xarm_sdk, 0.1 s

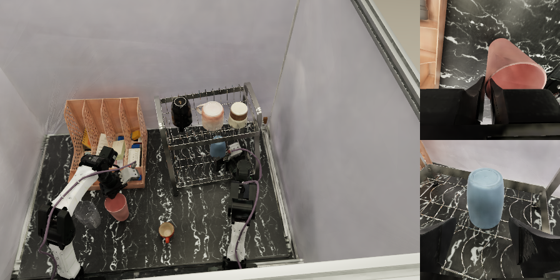R 504 -315 119, 93 37 -6, 37 -93 1, 88. L 324 162 144, 1 -24 -97, -94 -34 7, 5. Camera -320 -183 1419, 57 -5 -82, -8 -100 0
right.set_servo_cartesian([504.2, -315.1, 119.1, 167.8, -86.5, 34.0])
right.set_gripper_position(845)
left.set_servo_cartesian([323.8, 161.9, 143.9, 175.7, -13.5, -69.2])
left.set_gripper_position(50)

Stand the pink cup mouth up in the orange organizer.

right.set_servo_cartesian([504.6, -315.7, 118.8, 171.2, -86.4, 30.5])
right.set_gripper_position(850)
left.set_servo_cartesian([324.5, 161.1, 145.3, 176.0, -14.0, -69.2])
left.set_gripper_position(0)
